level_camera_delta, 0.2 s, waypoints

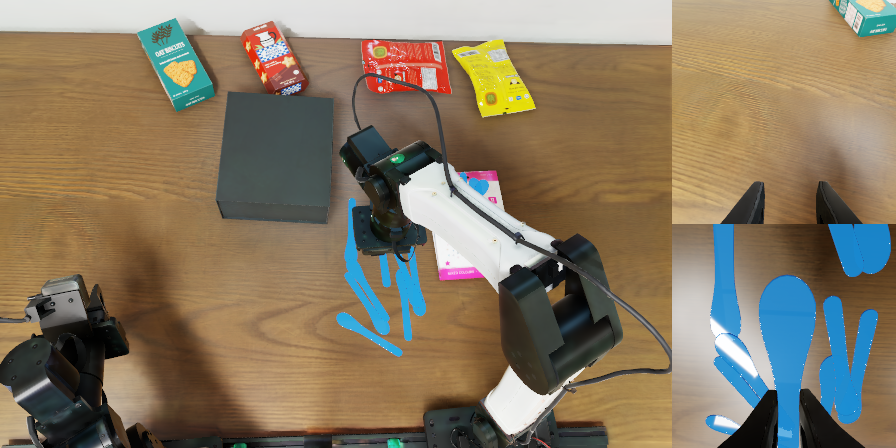R 133 847 273, 3 100 -5, 99 -3 10, 11. L -287 784 173, -20 46 86, 97 -1 23, 25. Camera 924, 6 94 34, 100 -7 0

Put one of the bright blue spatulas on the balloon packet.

R497487505504500502489 L500500500500500500501
